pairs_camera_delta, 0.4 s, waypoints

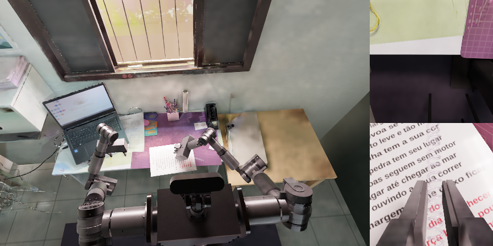R -61 190 1394, -55 31 78, 31 -79 53, 10. L -413 198 1313, 2 57 82, 100 -6 2, 80. Camera 1314, -2 -56 -83

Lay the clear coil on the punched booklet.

R: position x=-57 y=+56 z=-26 rotation rx=-0.2 ry=-14.6 rz=-21.3 grip=-4
